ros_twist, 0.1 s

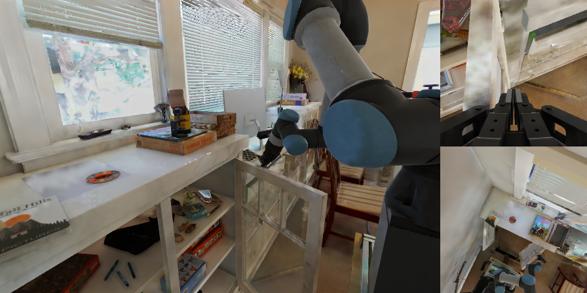R 504 -371 -113, 43 -18 -88, -39 -92 0, 2. Camera 134 534 270, 54 -79 -28, -83 -56 -4

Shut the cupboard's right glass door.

twist: {linear: {x: 0.011, y: 0.046, z: 0.001}, angular: {x: -0.03, y: -0.07, z: 0.07}}
gripper: {position: 0.002}
